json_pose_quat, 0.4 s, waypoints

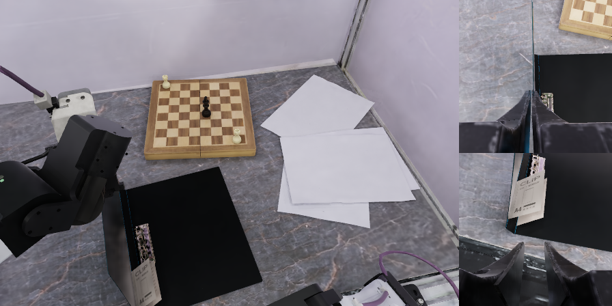R 41 93 77, 97 14 -22, 19 -96 22, 24. L 271 148 240, 85 8 -51, 9 -100 -1, 2. Camera -116 14 717, 62 -15 -77, -22 -98 1
{"right": {"position": [0.041, 0.093, 0.077], "rotation": [0.024, 0.767, 0.145, 0.625], "gripper": 0.024}, "left": {"position": [0.271, 0.148, 0.240], "rotation": [0.027, -0.869, -0.038, -0.493], "gripper": 0.002}}

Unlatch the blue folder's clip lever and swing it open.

{"right": {"position": [0.112, 0.118, 0.092], "rotation": [-0.050, 0.869, 0.101, 0.483]}, "left": {"position": [0.283, 0.195, 0.239], "rotation": [-0.162, -0.858, -0.019, -0.486], "gripper": 0.000}}
